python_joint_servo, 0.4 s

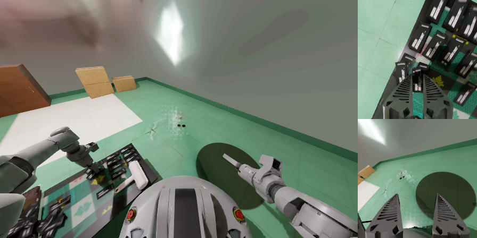R joints -100 16 25 -167 49 -66 -17, 343 -278 223, 78 -1 -62, -32 -86 -39, 119. L joints 19 62 39 -55 -5 51 -62, 396 622 20, 0 1 -100, -34 -94 -1, 32. Base. Camera 40 28 733, 81 0 -59, 0 -100 0
right.servo_j([-1.748, 0.278, 0.440, -2.913, 0.849, -1.148, -0.304])
right.gripper.move(0.119)
left.servo_j([0.339, 1.084, 0.674, -0.965, -0.083, 0.885, -1.074])
left.gripper.move(0.032)
base.move(0.000, 0.000, 0.000)

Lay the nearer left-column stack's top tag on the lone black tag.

left.servo_j([0.347, 1.114, 0.666, -1.018, -0.084, 0.913, -1.089])
left.gripper.move(0.027)
base.move(0.000, 0.000, 0.001)
